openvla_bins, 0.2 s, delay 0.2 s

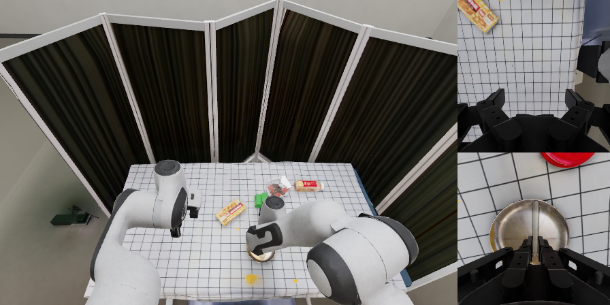R 162 418 1077, -2 72 69, 98 16 -14, 8. L -181 263 868, -5 68 73, -3 73 -68, 85. Camera 1123, 2 -68 -74

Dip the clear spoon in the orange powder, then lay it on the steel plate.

128 130 130 128 128 128 0 128 128 128 128 128 128 255
